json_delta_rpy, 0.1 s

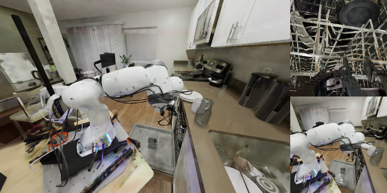R 689 -80 -196, 55 -40 -74, 60 80 2, 25. Camera -41 -497 405, 54 72 -45, 80 -60 0

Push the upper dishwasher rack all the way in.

{"arm": {"position": {"x": 0.7, "y": -1.0, "z": 0.0}}}
